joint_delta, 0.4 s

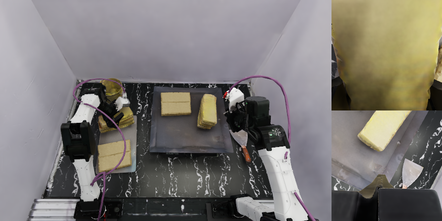R joints 8 70 84 -56 -8 -21, 309 -248 304, 72 23 -66, 46 -87 20, 0. L joints 3 127 108 -68 27 65, 427 280 63, 8 -46 -88, -88 -44 16, 67. Camera -82 31 985, 53 -2 -85, 0 -100 3

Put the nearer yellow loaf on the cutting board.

L502511478509533501497
